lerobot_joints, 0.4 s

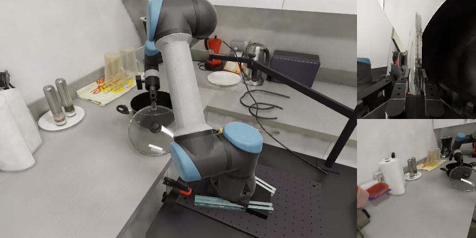R joints -227 -49 80 -63 -81 -84, 220 438 123, -73 -46 -51, 44 27 -86, 17. Camera -521 -38 675, 74 35 -58, 43 -91 0
{"j1.pos": -227.2, "j2.pos": -48.7, "j3.pos": 80.2, "j4.pos": -62.7, "j5.pos": -81.0, "j6.pos": -84.4, "grip.pos": 21}

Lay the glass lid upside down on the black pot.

{"j1.pos": -227.1, "j2.pos": -51.1, "j3.pos": 78.6, "j4.pos": -58.7, "j5.pos": -81.3, "j6.pos": -84.6, "grip.pos": 0}
